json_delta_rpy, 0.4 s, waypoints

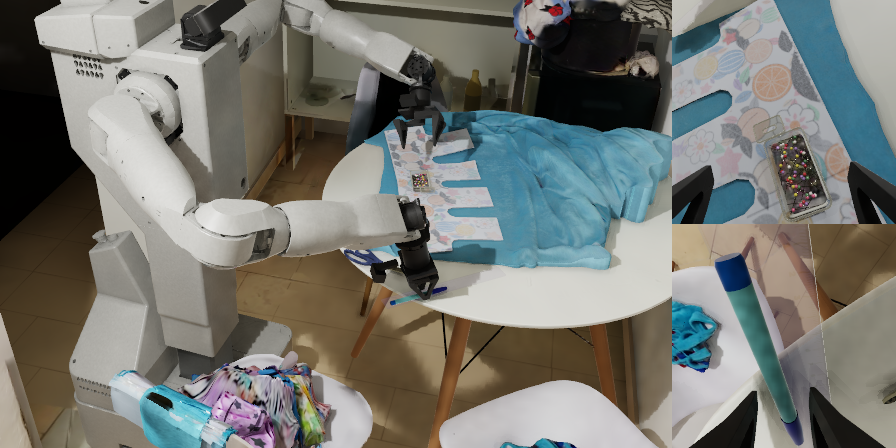R 649 -94 19, 19 12 -98, -49 87 1, 32. L 508 372 130, 20 -72 -66, -96 -1 -27, 83. Camera 931 -1452 1140, -28 78 -56, 94 34 0

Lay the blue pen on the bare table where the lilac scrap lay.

{"right": {"position": {"x": 0.7, "y": -1.9, "z": -2.0}, "rotation": {"roll": -0.7, "pitch": 0.1, "yaw": 0.2}, "grip": 0.00}, "left": {"position": {"x": -0.7, "y": 1.9, "z": 2.0}, "rotation": {"roll": -0.9, "pitch": -0.4, "yaw": -0.3}, "grip": 0.94}}
